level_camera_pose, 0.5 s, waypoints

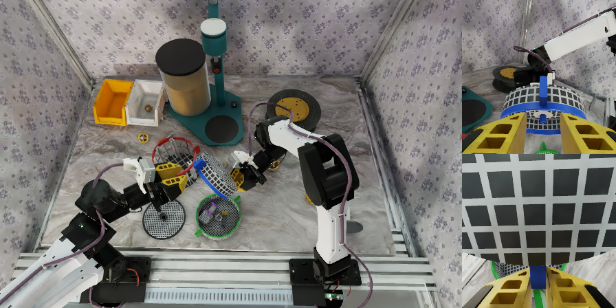R -2 771 313, -75 41 -52, -47 23 85, 8. L -134 609 278, 86 2 50, 49 -21 -84, 26. Camera 877, -1 88 48, 100 2 0
R499693328425541448453523585008 L466652320586502550549479416026

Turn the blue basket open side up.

R499693328425541448453522585000 L471647322586493550548482414027
